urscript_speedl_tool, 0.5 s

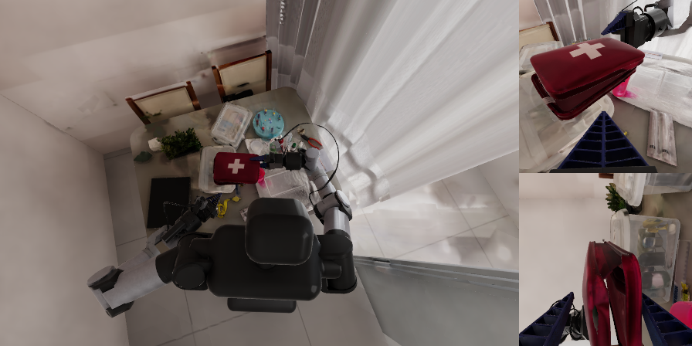R -28 1066 394, -99 9 10, 9 100 0, 78. L -178 1058 228, 61 29 73, 77 0 -64, 0. Camera 1237, 0 95 30, 100 0 0

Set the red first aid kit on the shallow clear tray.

speedl(in_tool([-0.002, 0.003, -0.002, 0.00, -0.01, 0.01]), a=5) # right
rq_move(67) # right
speedl(in_tool([0.000, 0.000, 0.000, 0.00, 0.00, 0.00]), a=5) # left
rq_move(254) # left
